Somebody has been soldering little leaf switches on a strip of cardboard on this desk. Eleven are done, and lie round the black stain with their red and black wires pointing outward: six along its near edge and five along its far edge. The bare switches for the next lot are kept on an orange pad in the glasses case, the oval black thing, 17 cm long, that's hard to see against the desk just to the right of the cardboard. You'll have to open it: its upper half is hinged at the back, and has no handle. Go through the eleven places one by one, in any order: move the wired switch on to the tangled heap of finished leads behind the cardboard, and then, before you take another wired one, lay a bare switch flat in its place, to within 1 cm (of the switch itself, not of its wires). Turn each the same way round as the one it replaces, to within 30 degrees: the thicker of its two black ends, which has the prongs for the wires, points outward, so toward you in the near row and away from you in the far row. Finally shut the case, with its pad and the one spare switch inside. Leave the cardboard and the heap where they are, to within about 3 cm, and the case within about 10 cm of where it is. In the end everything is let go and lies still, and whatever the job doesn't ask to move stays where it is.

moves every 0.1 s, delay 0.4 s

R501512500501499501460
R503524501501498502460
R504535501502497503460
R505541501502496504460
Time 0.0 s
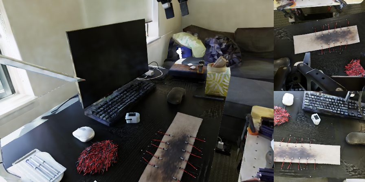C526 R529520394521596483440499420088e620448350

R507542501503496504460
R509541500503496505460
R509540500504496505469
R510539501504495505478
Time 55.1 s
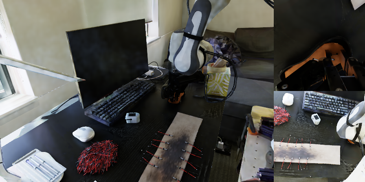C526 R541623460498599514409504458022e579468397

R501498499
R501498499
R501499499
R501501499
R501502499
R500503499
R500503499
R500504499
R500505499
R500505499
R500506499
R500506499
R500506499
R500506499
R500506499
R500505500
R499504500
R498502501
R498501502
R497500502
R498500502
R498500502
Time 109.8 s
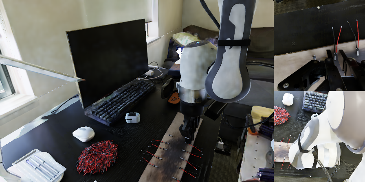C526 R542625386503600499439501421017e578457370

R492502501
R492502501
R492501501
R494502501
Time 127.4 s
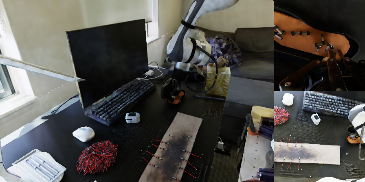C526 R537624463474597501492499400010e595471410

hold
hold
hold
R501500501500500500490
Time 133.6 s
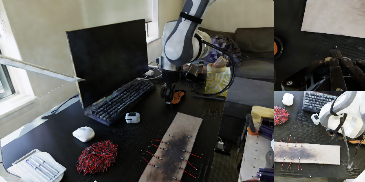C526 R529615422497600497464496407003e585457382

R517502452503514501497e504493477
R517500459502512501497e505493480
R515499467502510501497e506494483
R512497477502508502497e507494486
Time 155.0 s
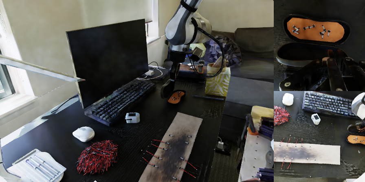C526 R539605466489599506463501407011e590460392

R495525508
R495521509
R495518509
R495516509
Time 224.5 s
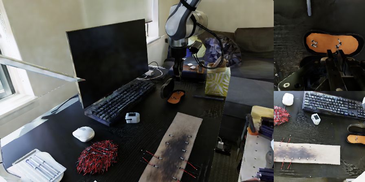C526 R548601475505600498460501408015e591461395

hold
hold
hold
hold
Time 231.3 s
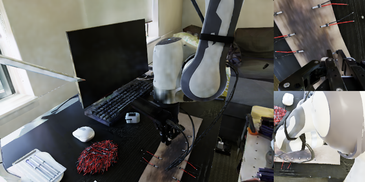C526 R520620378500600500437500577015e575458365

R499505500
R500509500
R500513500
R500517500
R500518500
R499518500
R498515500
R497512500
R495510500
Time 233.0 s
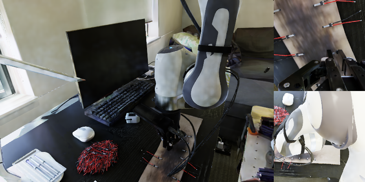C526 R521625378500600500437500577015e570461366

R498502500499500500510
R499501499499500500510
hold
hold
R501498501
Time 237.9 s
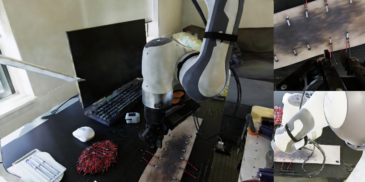C526 R510618370498600499432499427025e574459371

hold
hold
hold
R499499499500493500500
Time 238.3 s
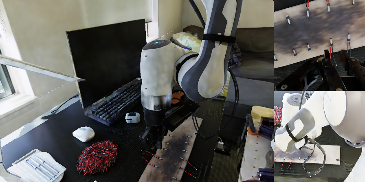C526 R510620370500600500433500426025e573460372

R498499498500484500500
R498499498500485500500
R498499498499489500500
R499499498499493500500
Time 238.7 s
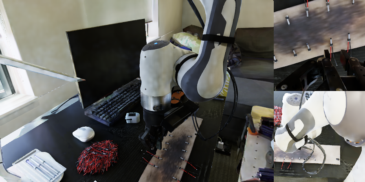C526 R510620370500600500433500426025e573460372

R500500498499495500500
R500500498499496500500
R500500498499497500500
hold
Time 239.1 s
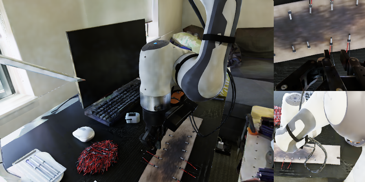C526 R509620370500600501440501420025e573460373

hold
hold
hold
hold
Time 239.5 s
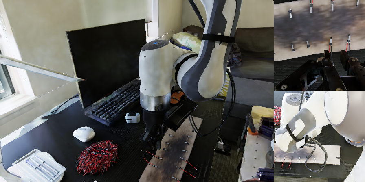C526 R509620370500600500443500418025e573460373

hold
R507506497500502500492
R513512495500503500492
R513516496500503500495
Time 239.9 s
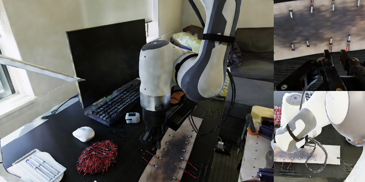C526 R509620370500600500443500418025e573461373

R510517496500503501500
R505515497500502502500
R502513498501502502500
R500510498501502503500
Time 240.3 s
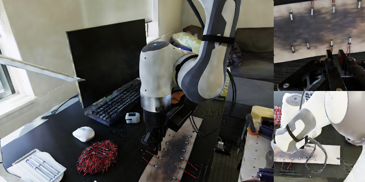C526 R511622370502600500443501418017e572461373

R497508499501502503500
R496505499501502503500
R496504499501502503500
R495502499501502503500
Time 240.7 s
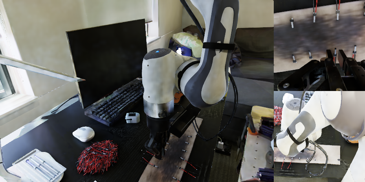C526 R514626369503600499442501418017e569463374

R496501499500502503500
R496501499500501503500
R496501499500501503500
R497501500
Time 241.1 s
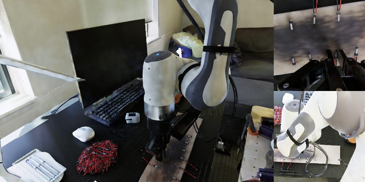C526 R514627369503600500442502419017e568464373

hold
R500500500500501501483
R501500499500501500483
R501500499500500500486
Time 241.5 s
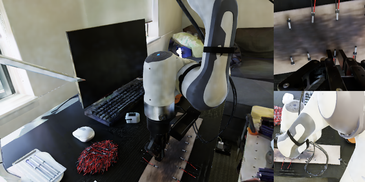C526 R513627369501600500442500419017e568464373

R501500498500500500495
R501500499500500500495
R501500499500500500495
hold
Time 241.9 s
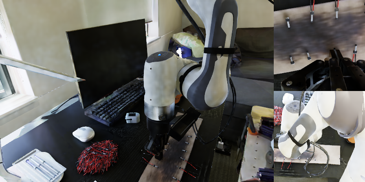C526 R512627369500600500441500419004e567464373

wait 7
R502497500
R502494500
R502486500
R502478500
R498472502
R495467507
R497472509
R501479509502498498495
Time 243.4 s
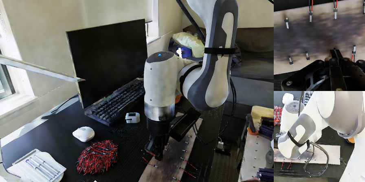C526 R512626368500600499441499419004e568464373

R504486507501498497495
R506491505501498497495
R505492504501498497495
R505492504
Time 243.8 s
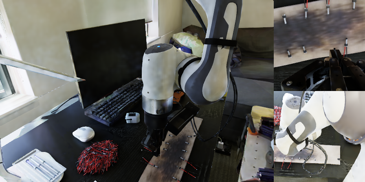C526 R509620368498600499440498420004e572461373

R503492504
R502493503
R501496502
hold
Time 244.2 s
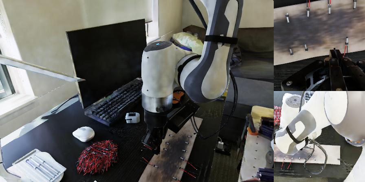C526 R510620369500600500440500420004e573460373

hold
hold
hold
hold
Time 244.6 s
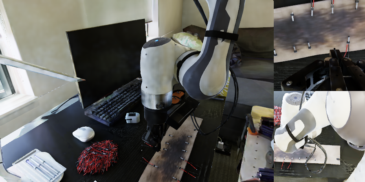C526 R511618370501600501441501419004e575459372

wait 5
R487499501500499501495
R476498503500497501495
R465496504500495501495
R459496505500494501495
R457497504500494501495
R456498505500494500495
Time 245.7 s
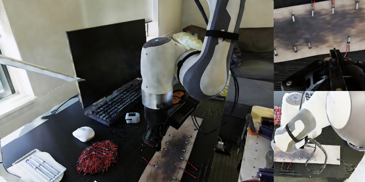C526 R510617370500600501442501419004e575459372

R457500505500494500495
R456501505500494500495
R456504504500494500495
R456506504500494500495
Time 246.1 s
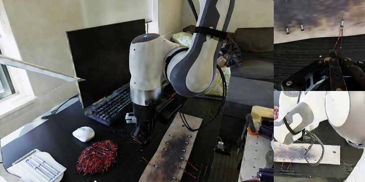C526 R499614372498600502447500415004e573461373

R456508504500493500495
R455508504500493500495
R455509505501493500495
R455510505501493500495
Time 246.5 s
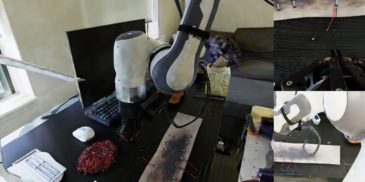C526 R488613373497600502451500413004e569464375

R455513506501493500495
R458516506502493500495
R466516506502494500495
R477517506502496500495
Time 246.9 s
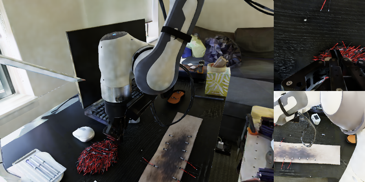C526 R476613374495600501456499410004e564468377

R486517506502497500495
R491515506502498499495
R493513506503498499495
R494510506503498500521
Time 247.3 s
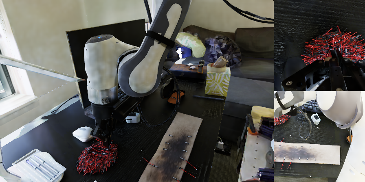C526 R467616374494600500461498408004e559473379

R495508506503498500521
R495506506503499500520
R495506506503499500511
R495506506503499500500
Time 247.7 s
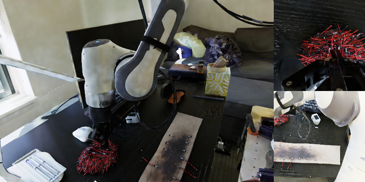C526 R466618374495600500461498408006e557476380

R495506506503499500500
R496505505
R497504503
R498502501
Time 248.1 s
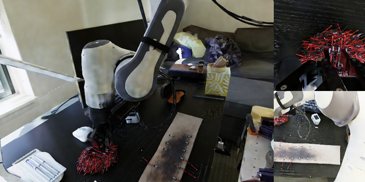C526 R466618375495600500462498408026e557476380

hold
hold
hold
hold
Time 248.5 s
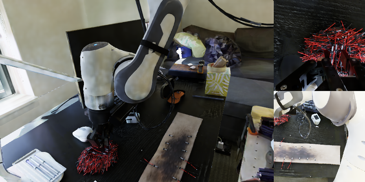C526 R465620376495600502463500407026e556477380

hold
R501495500
R501490500
R501483500
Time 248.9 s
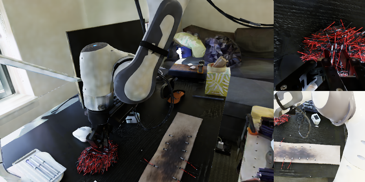C526 R465620376495600502462500407026e555477380

R502476500
R503478498
R504482497
R505488497
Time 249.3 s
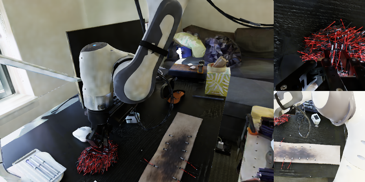C526 R464619376495600503462501407026e556477379

R507493497
R507495496
R507495497
R506496497
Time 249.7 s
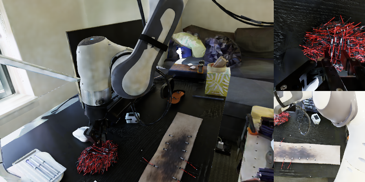C526 R463615377494600504462502407026e557475379

R505497498
R504498499
R502499500
hold
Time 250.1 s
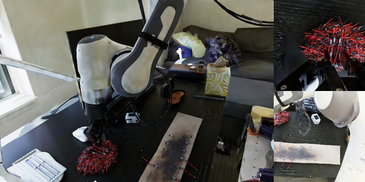C526 R464614376495600503461501408026e558475379

hold
R498501500
R498501500
R498501500
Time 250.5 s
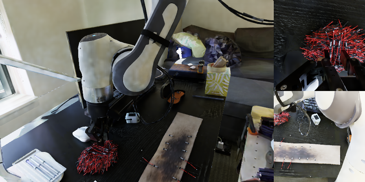C526 R465614376495600502462500407026e559474379

R498501500
R498501500
R498501500
R498501500
R499501504e500501501
R502500514500499500500e502499503
R508498529501499499500e505497506
R515496548502498498500e510494509
R525494566503498497500e515491511
R535491580503497496500e520487511
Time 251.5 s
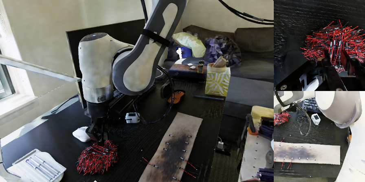C526 R465614376495600502463500407026e559473380

R546487588503497495500e524484511
R556484592502496494500e528481510
R565481593502496494500e531480509
R573480592501496494500e534479508
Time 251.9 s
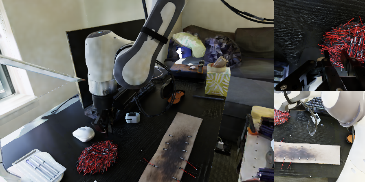C526 R470613393497600503464502407026e562472383

R580479588500496495500e535479506
R585478581499496495500e536479504
R587477573498496496500e536480501
R587477564498496497500e535481499
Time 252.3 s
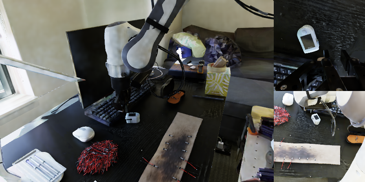C526 R486609423502600505468505406026e570468388

R585477555497496498500e534482497
R581479546497497499500e532483495
R575480537497497500500e529485494
R566482528498497500500e525487493
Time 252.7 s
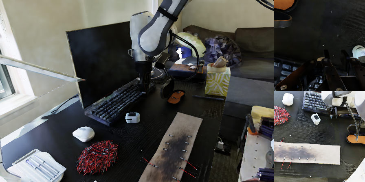C526 R511604450505600503471504404026e580464391

R555485520498497500500e521489492
R542488512e516491492
R528491506e511493493
R515493501e506495494
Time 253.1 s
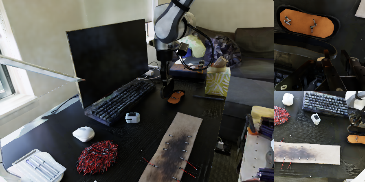C526 R535599465505600500473502404026e588460391

R507495498
R503496497
R503497497
R503497498
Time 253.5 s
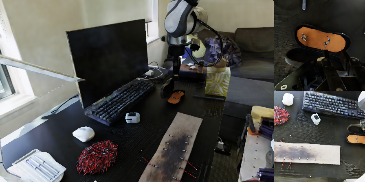C526 R545597469505600499475500403026e592458390

R502497498
R502497499
hold
hold
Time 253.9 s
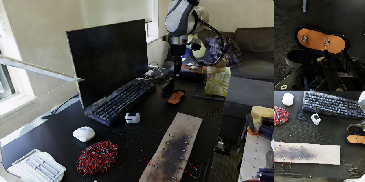C526 R546596468505600499475500403026e593458390

hold
hold
hold
R499512501500501503489
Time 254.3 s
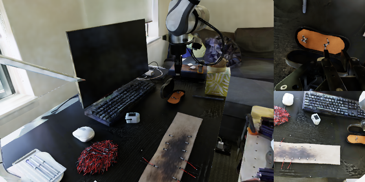C526 R546595468505600499475500403026e593457389

R499523501501503506489
R499533503502504508492
R499541506504504508500
R499545507504505508500
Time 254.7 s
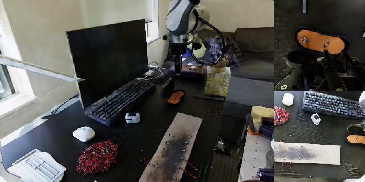C526 R546596467505600499475500403023e593457389

R497545507504505509500
R495543507504504509500
R495539507504504508500
R495532507504503507500
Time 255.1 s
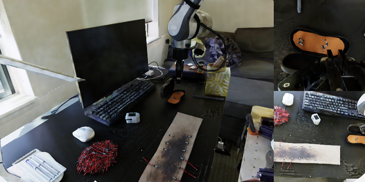C526 R547604466498600499471499404015e592459392

R494527507503502505500
R494523506503501504500
R493518506502501503500
R493516506502501503500
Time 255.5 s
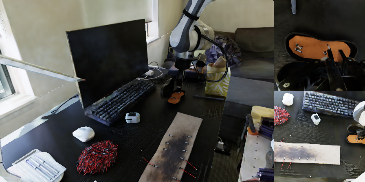C526 R547614467492600502467499406015e590463398

R493515506502501502500
R493512507502500502500
R493512507502500502500
R492512508502500502500
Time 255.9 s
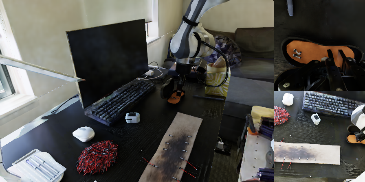C526 R547619466490600502466499406015e589466401

R492511508502500502500
R492511508502500502500
R492510508502500502500
R491510509502500502500
